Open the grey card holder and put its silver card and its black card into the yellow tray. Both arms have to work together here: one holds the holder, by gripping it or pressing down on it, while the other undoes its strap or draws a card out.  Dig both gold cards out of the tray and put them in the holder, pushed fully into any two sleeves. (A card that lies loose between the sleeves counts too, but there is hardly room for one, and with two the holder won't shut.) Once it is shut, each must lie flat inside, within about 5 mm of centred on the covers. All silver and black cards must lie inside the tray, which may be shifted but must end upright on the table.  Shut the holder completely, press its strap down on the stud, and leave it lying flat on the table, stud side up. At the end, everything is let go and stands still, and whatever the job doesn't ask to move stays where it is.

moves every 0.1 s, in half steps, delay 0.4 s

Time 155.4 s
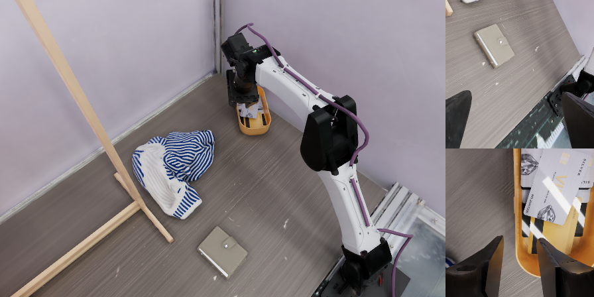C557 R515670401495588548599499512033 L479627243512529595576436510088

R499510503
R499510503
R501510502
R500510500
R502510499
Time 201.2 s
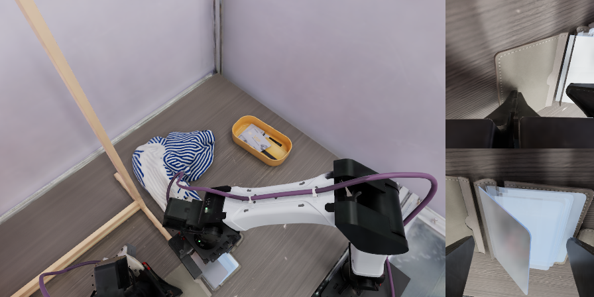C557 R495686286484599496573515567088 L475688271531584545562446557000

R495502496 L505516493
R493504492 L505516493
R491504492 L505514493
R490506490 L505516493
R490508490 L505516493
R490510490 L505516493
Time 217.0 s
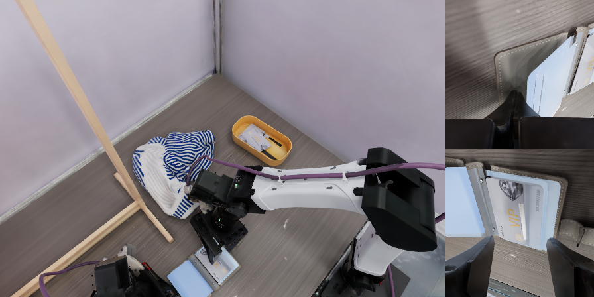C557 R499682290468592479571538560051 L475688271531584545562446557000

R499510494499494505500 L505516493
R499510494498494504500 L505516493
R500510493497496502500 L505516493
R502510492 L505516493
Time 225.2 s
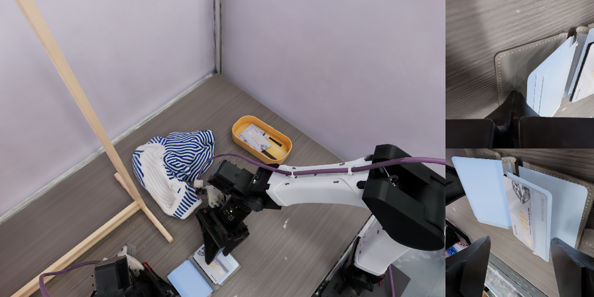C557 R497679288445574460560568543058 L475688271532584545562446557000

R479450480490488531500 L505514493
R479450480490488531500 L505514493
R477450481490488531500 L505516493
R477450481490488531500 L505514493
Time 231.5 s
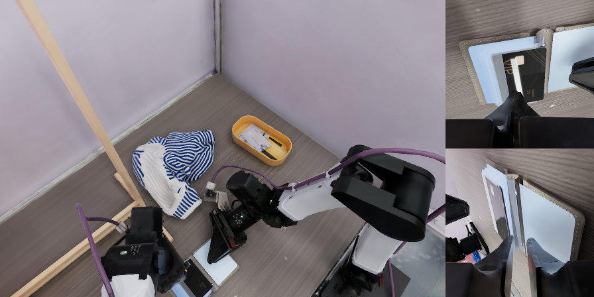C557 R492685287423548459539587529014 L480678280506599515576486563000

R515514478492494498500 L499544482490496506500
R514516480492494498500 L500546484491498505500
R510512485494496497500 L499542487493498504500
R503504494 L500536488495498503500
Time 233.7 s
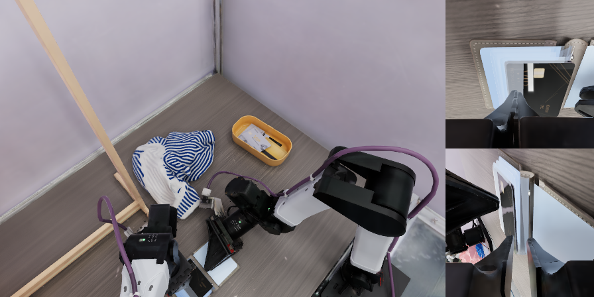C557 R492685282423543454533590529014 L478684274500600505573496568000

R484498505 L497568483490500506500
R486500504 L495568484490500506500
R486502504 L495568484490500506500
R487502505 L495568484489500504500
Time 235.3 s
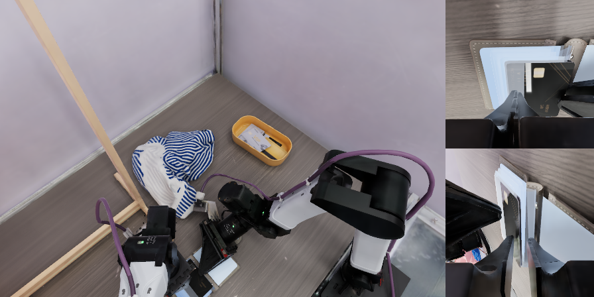C557 R488685281423545455534589531014 L478684274501600507573495568000

L495568484488500507500
L497568483488500507500
L495568484488500507500
L495568484488500507500
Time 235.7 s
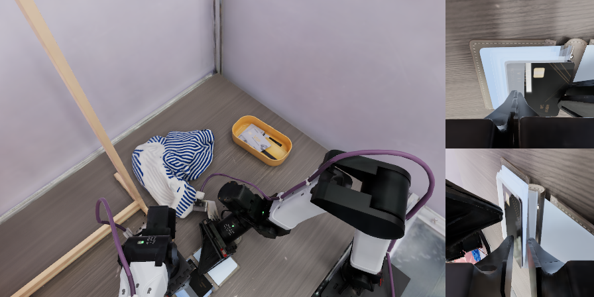C557 R488685281423545455534589531014 L478684274501600507573495568000

L495568484488500507500
L495568484488500507500
R502500499500500500495 L495568484488500507500
R502500499500500500495 L495568484488500507500
R502500499500500500493 L495568484488500507500
R502500499500500500495 L495568484488500507500
R502500499500500500495 L495568484488500507500
L495568484488500507500
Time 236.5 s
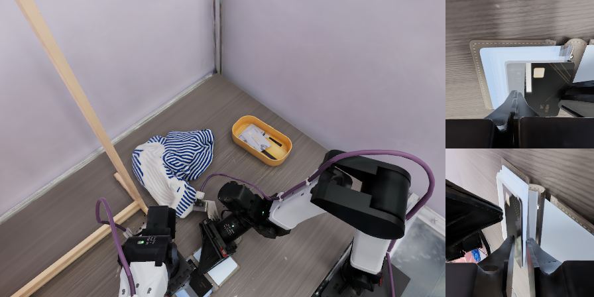C557 R488685281423545455534589531010 L478684274501600507573495568000

L495568484488500507500
L494568485488500507500
R502498499500500500504 L494568485488500507500
L495568484487500505500
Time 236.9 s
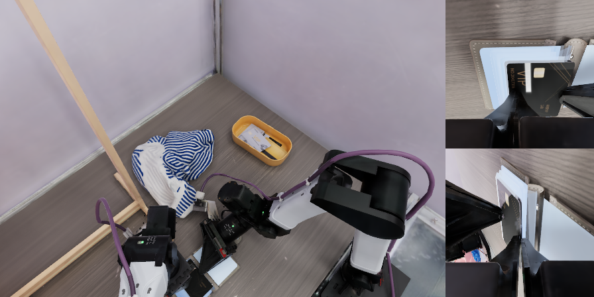C557 R488685281423545456534589531003 L478684274501600507573495568000

L495568484488500507500
L495568484488500507500
L497568483488500507500
L495568484488500507500
L495568484488500507500
L495568484488500507500
R506500503 L495568484488500507500
R512500509 L495568484488500507500
R514498513 L495568484488500507500
R520498514 L495568484488500507500
R521498513 L495568484488500507500
R525498516 L494568485488500507500
R528500521 L494568482488500507500
R527500519 L493568483486500508500
R525502516 L491570480486500508500
R522504515 L490570478484500509500
R520504511501500497504 L492570479484500509500
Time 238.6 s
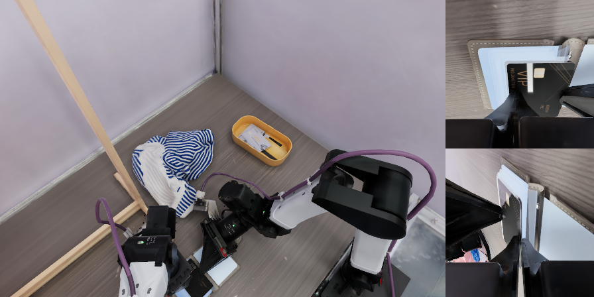C557 R488685281423545455534589531003 L478684274502600507573494568000

R519504512 L492570479484500509500
R518504511 L492568479484500509500
R517504509 L492570479484500509500
R512506505 L492568479484500509500
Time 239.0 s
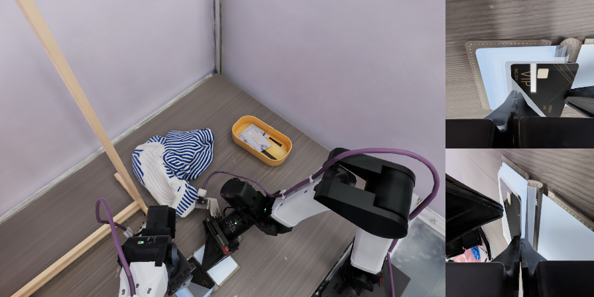C557 R489684282423544455533589531001 L478684275502600508573493568000

R508506502 L492570479484500509500
R505506501 L490568478484500509500
R503506501 L492568479484500509500
R502506499 L492568479484500509500
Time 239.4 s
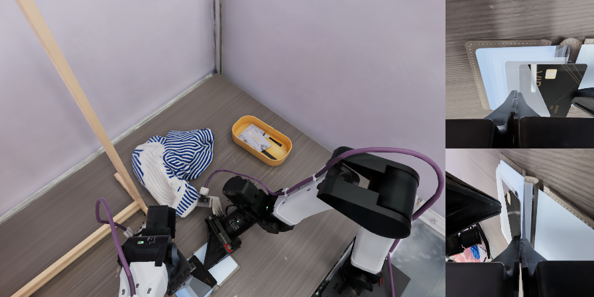C557 R491684283423545455533589531001 L478684275502600508573493568000

R502506499 L492568479484500509500
R502504499 L492568479484500509500
R502506499 L491568477484500509500
R502504499 L492570479484500509500
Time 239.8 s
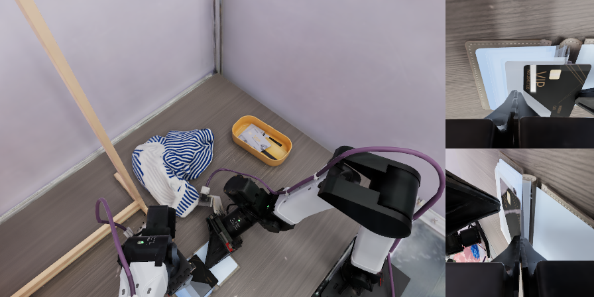C557 R491684284423545455533589532001 L479684275502600508573493568000

R502504499 L490568478484500509500
R502504499 L491568477484500509500
R502504499 L492568479484500509500
R502504499 L492570479484500509500
R502504499 L492570479484500509500
R502504499 L491570477484500509500
R502504499 L492568479484500509500
R502504499 L492568479484500509500
R502504499 L492570479484500509500
R502504499 L491568477484500509500
R502504499499502498514 L490568478484500509500
R502504499499502498512 L492568479484500509500
R502502499499500498510 L492568479484500509500
R495494499 L492568479484500509500
R495494499 L492568479484500509500
R495494499 L492568479484500509500
R490494494 L492568479484500509500
R486494492 L490568478484500509500
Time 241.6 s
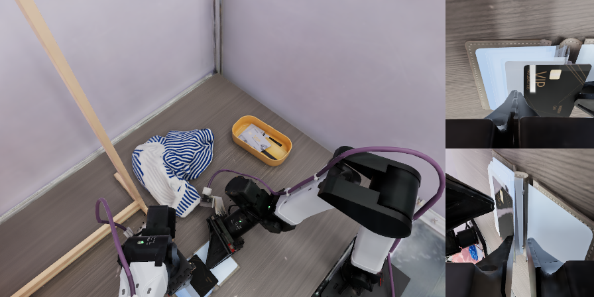C557 R492685284423546456535588532013 L479684275502600508573493568000

R484494493 L490568478484500509500
R481494490 L492570479484500509500
R477494488 L492568479484500509500
R477494488 L492568479484500509500
R477494492 L492568479484500509500
R479494496 L492568479484500509500
R480494498 L492568479484500509500
R481494499 L492568479484500509500
R479492500 L490568478484500509500
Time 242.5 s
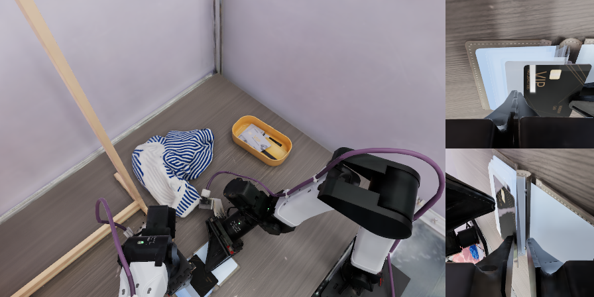C557 R492686282424547455535588531013 L478684275502600508573493568000

R482494501 L490568478484500509500
R486494504 L492568479484500509500
R490494503 L492568479484500509500
R493492504 L492568479484500509500
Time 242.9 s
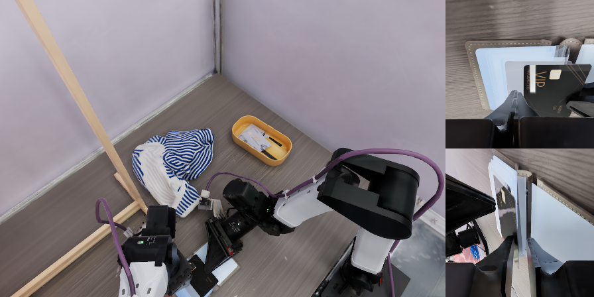C557 R491686282424547455536588531013 L478684275502600508573493568000

R494494506 L491570477484500509500
R496494505 L492568479484500509500
R498494501 L492568479484500509500
L492568479484500509500
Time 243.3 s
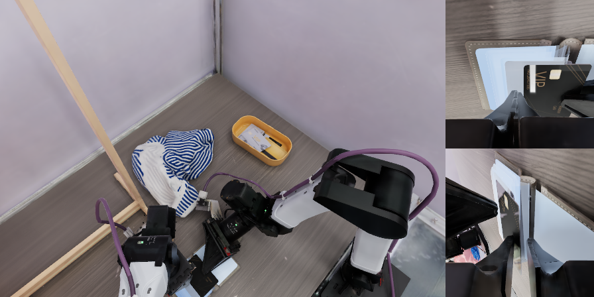C557 R490686282423546455535588531013 L478684275502600508573493568000

L490568478484500509500
L491568477484500509500
R502498499498500501495 L492568479484500509500
R502498499498500501495 L492568479484500509500
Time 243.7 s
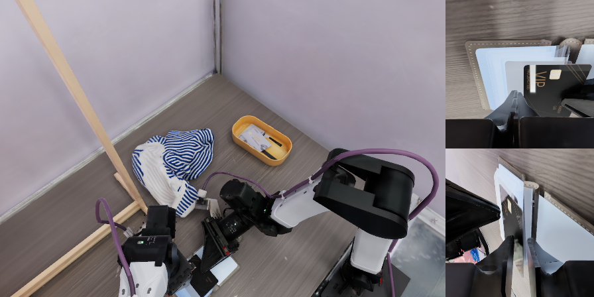C557 R489685282423546456534588532013 L478684275502600508573493568000

R502498499498500501495 L492568479484500509500
R503500498500500500495 L492568479484500509500
R503500498500500500495 L492568479484500509500
R503500498500500500495 L492568479484500509500
R503500498500500500495 L491568480484500509500
R503500498500500500495 L491568480484500509500
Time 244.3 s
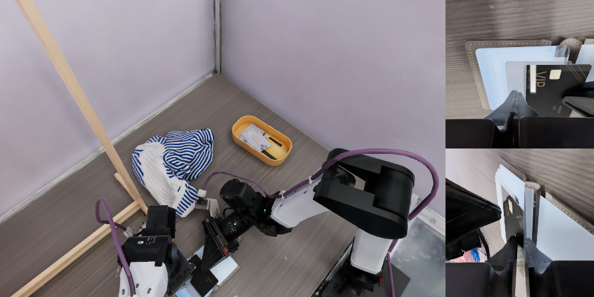C557 R489685282423545456534589531006 L478684275502600508573493568000

R503500498500500500505 L492568479484500509500
L492568479484500509500
L492568479484500509500
L491570477484500509500
L492570479484500509500
L492570479484500509500
L492570479484500509500
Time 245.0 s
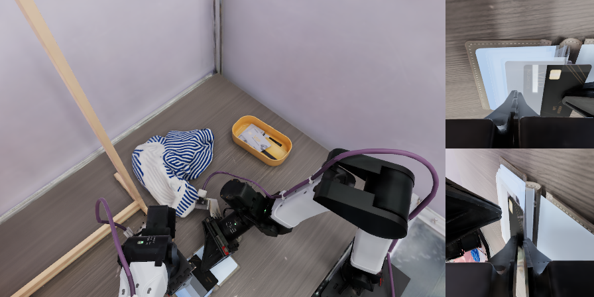C557 R489685282422545456534589531006 L478684275502600508573493568000

L492570479484500509500
R511500507 L490568478484500509500
R521500516 L492570479484500509500
R529500522 L492570479484500509500
R534500527 L492570479484500509500
R535502528 L490570478484500509500
R534504527 L490570478484500509500
R528508521 L491570477484500509500
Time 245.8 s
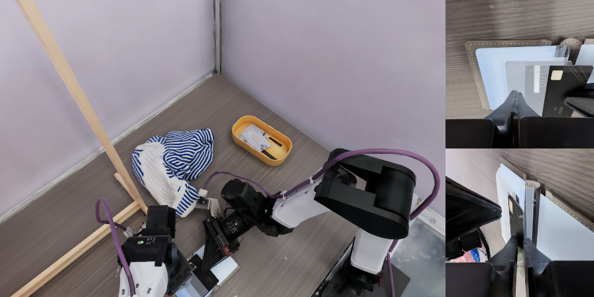C557 R490684283422545456534589531006 L478684275502600508573493568000

R525504520 L492570479484500509500
R523500519 L492570479484500509500
R521496520 L492568479484500509500
R521490520503500498505 L492568479484500509500
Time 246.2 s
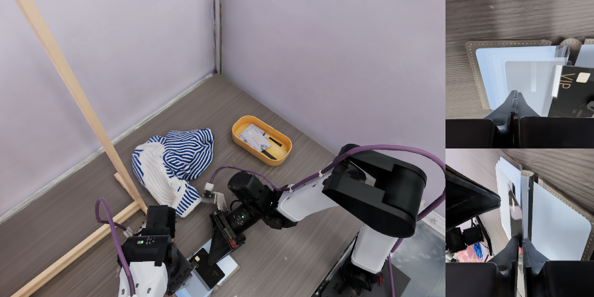C557 R494683286422543455533590530004 L478684275503600508573493568000

R514496513 L492568479484500509500
R507496505501496497505 L491568477484500509500
L491568477484500509500
L491568477484500509500
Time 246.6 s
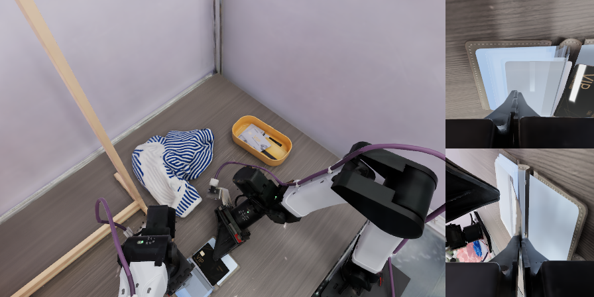C557 R497682289422544456533589530002 L478684275503600508573493568000

R496494505 L492568479484500509500
R494492506 L492568479484500509500
R492490507 L492568479484500509500
R492492507 L491568477484500509500
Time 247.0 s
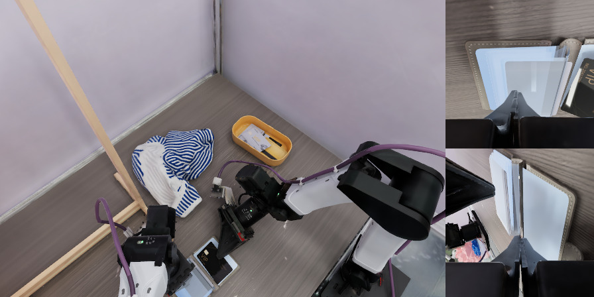C557 R499682289423546456536588530001 L478684275503600508573493568000

R496496505 L492568479484500509500
L492568479484500509500
L491568477484500509500
L491568477484500509500
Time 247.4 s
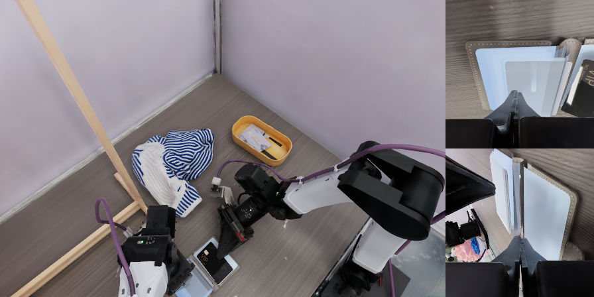C557 R498682289423546455535588531001 L478684275503600508573493568000

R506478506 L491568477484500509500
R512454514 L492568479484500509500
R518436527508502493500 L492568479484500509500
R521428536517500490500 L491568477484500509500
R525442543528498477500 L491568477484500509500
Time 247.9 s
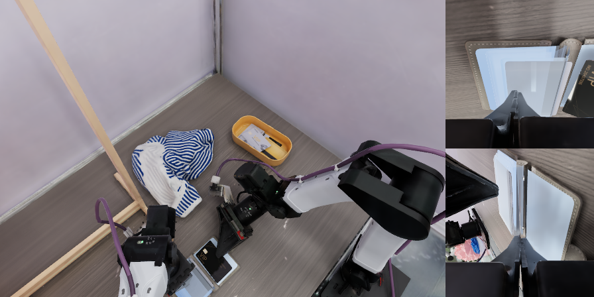C557 R498681290423545455534589531001 L478684275503600508573493568000

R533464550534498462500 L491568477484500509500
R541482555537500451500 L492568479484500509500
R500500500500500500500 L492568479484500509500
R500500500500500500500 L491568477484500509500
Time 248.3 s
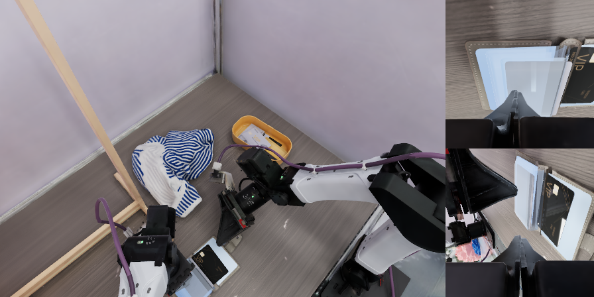C557 R498670295422546458532587536000 L478684275503600508573493568000

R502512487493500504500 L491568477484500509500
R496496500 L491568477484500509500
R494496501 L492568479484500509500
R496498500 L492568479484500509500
